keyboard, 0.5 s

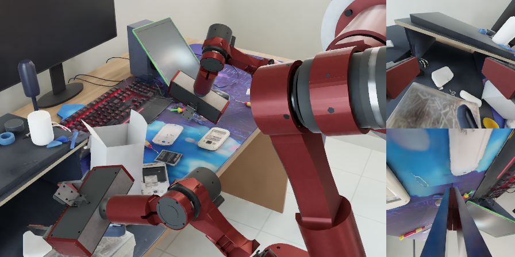R -6 666 1164, -18 82 55, -84 -42 34, 0. L -259 570 651, -81 38 45, 36 -28 89, 92. Camera 716, 0 52 85, 100 0 0

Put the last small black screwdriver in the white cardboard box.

R> a38 r28 s32 k8 e5 j7 x1
